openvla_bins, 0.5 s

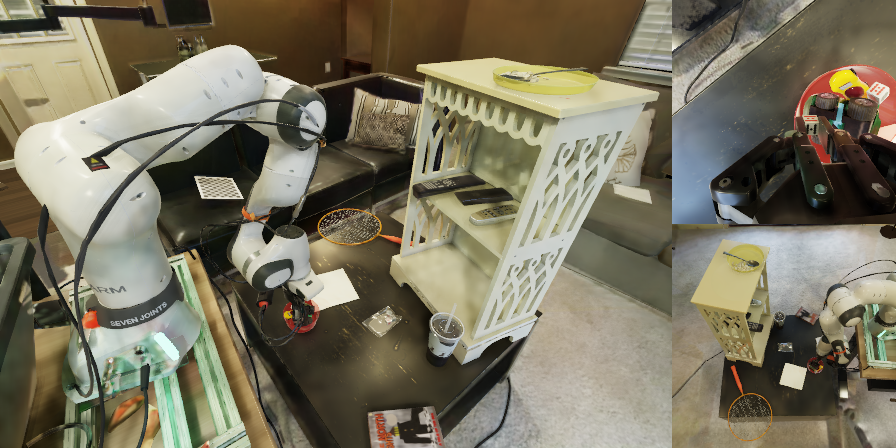R -112 295 1018, 1 81 58, -2 -58 81, 15. Camera 900, -1 -81 -58

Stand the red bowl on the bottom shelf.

127 127 127 127 127 129 79
